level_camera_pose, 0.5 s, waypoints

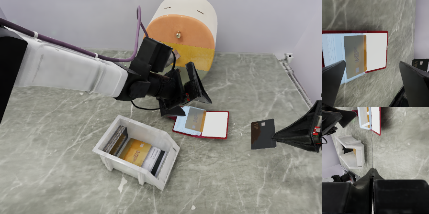R 277 376 255, -61 58 54, 58 79 -20, 0. L 106 425 384, 75 55 36, 63 -75 -18, 91. Camera 501, 2 75 66, 100 -3 0
R569594314439558554558579480000 L526606346575555536563425482091

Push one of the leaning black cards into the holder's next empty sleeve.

R569594314439559553559579481000 L536606344570561538570431481092
